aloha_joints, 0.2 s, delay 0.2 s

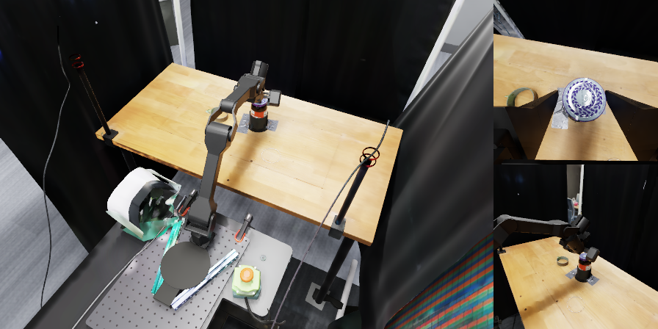R joints 9 131 114 -32 -6 -6, 591 113 140, 63 20 -75, 30 -95 0, 73. Camera -377 -386 1031, 55 32 -77, 50 -87 0
[0.160, 2.287, 1.994, -0.562, -0.102, -0.110, 0.85]

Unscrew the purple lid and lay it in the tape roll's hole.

[0.233, 2.291, 2.004, -0.570, 0.153, 0.168, 0.39]
